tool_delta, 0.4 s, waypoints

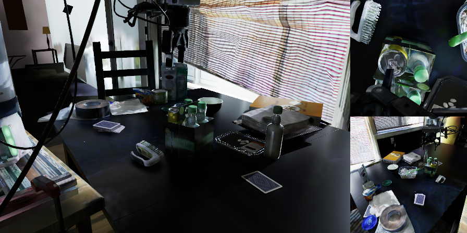R 1 117 824, -4 100 3, 40 -2 92, 87. Camera 391, 0 33 94, 100 0 0

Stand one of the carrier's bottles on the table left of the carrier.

R456503510502495519500
